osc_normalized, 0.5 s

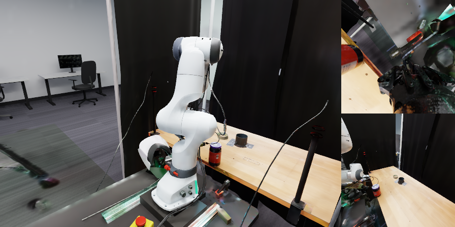R 196 192 -3, -5 -8 -100, -84 54 0, 18. Camera -542 -565 696, 60 73 -34, 77 -63 0

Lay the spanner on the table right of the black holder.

[0.004, -0.001, 0.039, 0.000, 0.000, 0.000, 1.00]
